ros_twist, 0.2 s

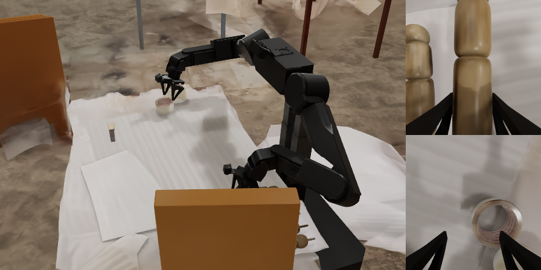R 302 -506 107, 31 10 -95, 35 -94 1, 67. L 276 249 93, 49 -10 -86, -20 -98 0, 48. Camera 823 1425 1239, -28 -78 -56, -94 34 0

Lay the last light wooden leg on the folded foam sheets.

right_twist: {linear: {x: 0.000, y: 0.000, z: 0.000}, angular: {x: 0.00, y: 0.00, z: 0.00}}
right_gripper: {position: 0.068}
left_twist: {linear: {x: -0.051, y: 0.078, z: -0.054}, angular: {x: 0.03, y: 0.05, z: 0.26}}
left_gripper: {position: 0.005}
